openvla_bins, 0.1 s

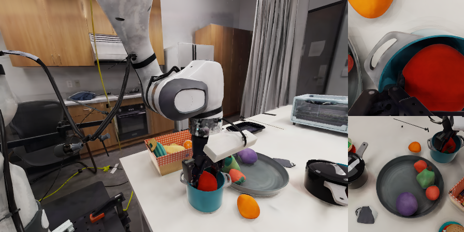R 94 204 429, 6 97 25, -87 17 -45, 67. Camera 374, -5 -96 -27

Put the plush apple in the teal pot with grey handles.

128 128 128 128 128 128 79
